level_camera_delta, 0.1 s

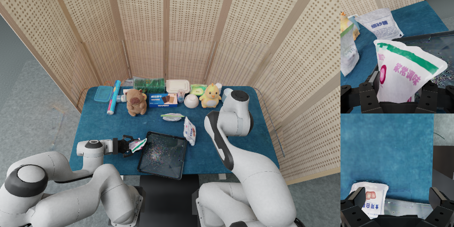R 285 904 394, 0 100 -4, -2 -4 -100, 85. L -181 1087 380, 91 37 20, 8 30 -95, 50. Camera 1201, 2 87 49, 100 -2 0

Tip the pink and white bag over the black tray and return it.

L499512500506501503499
